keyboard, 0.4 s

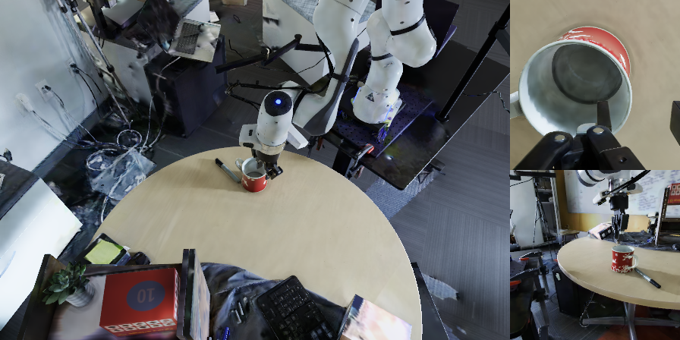R 44 919 653, -6 99 11, 58 12 -81, 45. Camera 1048, 1 81 58, 100 -2 0

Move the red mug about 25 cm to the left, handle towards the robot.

> a1 f32 w4 x12
